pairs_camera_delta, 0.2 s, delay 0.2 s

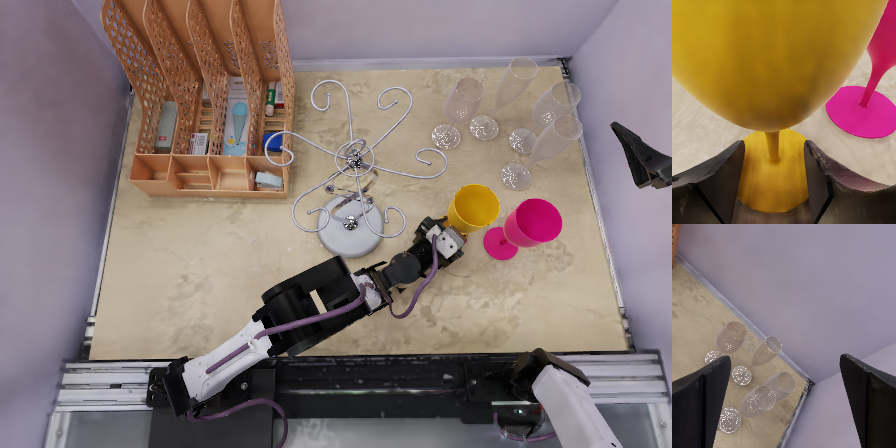R 361 -135 405, -51 -81 28, 70 -58 -41, 89. L 255 10 807, 76 -62 19, 65 73 -23, 46. Camera 801, -1 -31 -95

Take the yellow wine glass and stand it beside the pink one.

R: position x=+0 y=+0 z=+0 | L: position x=-38 y=+21 z=-36 rotation rx=-2.3 ry=-2.4 rz=+0.3
